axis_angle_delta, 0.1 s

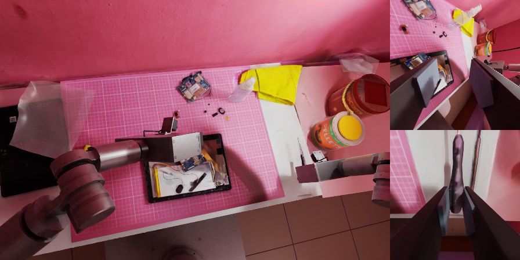R 297 -385 46, 1 0 -100, -2 -100 0, 15. L 424 -30 173, 16 -74 -65, -23 -67 71, 41. Camera 317 78 743, 21 -21 -95, -18 -97 17

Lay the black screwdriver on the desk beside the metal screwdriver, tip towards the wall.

right position: -0.2 0.0 -1.1; rotation: -0.44 0.87 -0.22 0.5; gripper: 0.0
left position: 0.0 0.0 0.0; rotation: -0.21 -0.93 0.31 0.1; gripper: 4.1
